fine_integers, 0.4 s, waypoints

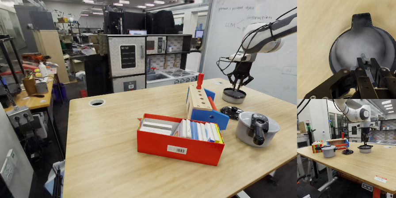R 665 -221 74, -1 0 -100, -82 -57 0, 18. Camera 249 639 392, 77 -46 -45, -51 -86 2
66472,-22150,7429,27797,-14604,-99,1815

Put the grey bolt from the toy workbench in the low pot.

66413,-22010,5747,27726,-14713,3,38
